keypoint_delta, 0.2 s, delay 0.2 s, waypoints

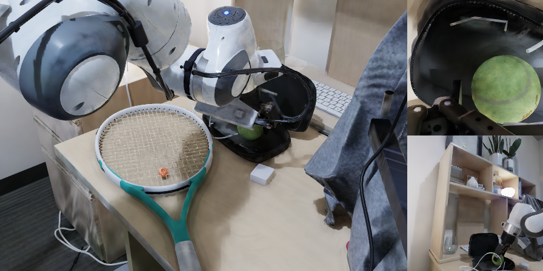R 112 565 887, 21 91 35, -85 -1 53, 88. Camera 604, 0 55 83, 100 0 0

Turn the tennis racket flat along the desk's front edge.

R467431430491503504487509476
